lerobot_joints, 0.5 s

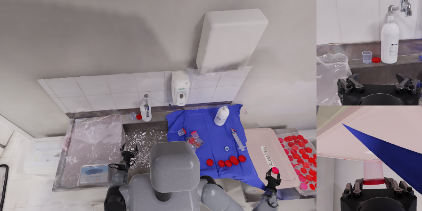R joints 76 -47 -126 45 -106 -30 21, 167 -881 290, 74 -63 -25, 65 76 -1, 52. L joints 99 -74 -34 -130 -11 18 3, 407 210 453, 94 -16 -29, -17 -99 0, 89. Camera -118 7 1710, 56 -2 -83, -7 -100 -2
{"right_j1.pos": 76.1, "right_j2.pos": -47.0, "right_j3.pos": -125.9, "right_j4.pos": 45.4, "right_j5.pos": -105.6, "right_j6.pos": -29.7, "right_j7.pos": 20.5, "right_grip.pos": 58, "left_j1.pos": 99.1, "left_j2.pos": -73.5, "left_j3.pos": -34.1, "left_j4.pos": -129.6, "left_j5.pos": -11.3, "left_j6.pos": 17.9, "left_j7.pos": 2.5, "left_grip.pos": 100}

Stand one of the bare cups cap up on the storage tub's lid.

{"right_j1.pos": 83.6, "right_j2.pos": -48.6, "right_j3.pos": -126.2, "right_j4.pos": 37.3, "right_j5.pos": -108.2, "right_j6.pos": -30.7, "right_j7.pos": 24.5, "right_grip.pos": 55, "left_j1.pos": 99.1, "left_j2.pos": -73.5, "left_j3.pos": -34.1, "left_j4.pos": -129.6, "left_j5.pos": -11.3, "left_j6.pos": 17.9, "left_j7.pos": 2.5, "left_grip.pos": 100}
